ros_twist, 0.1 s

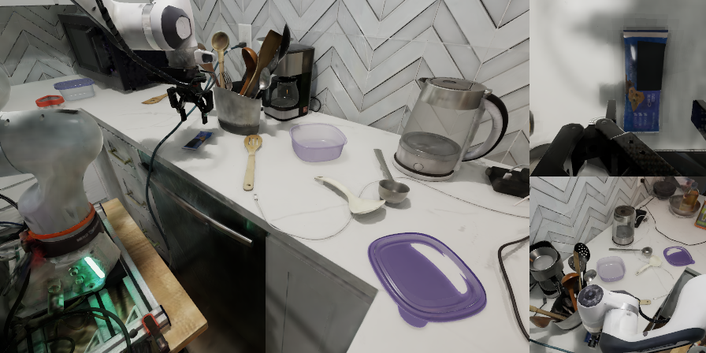R 405 133 80, 0 0 -100, -53 85 0, 66. Camera 48 -600 413, 55 61 -58, 74 -67 0

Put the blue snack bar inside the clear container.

twist: {linear: {x: -0.003, y: -0.001, z: -0.020}, angular: {x: 0.00, y: 0.00, z: 0.00}}
gripper: {position: 0.066}
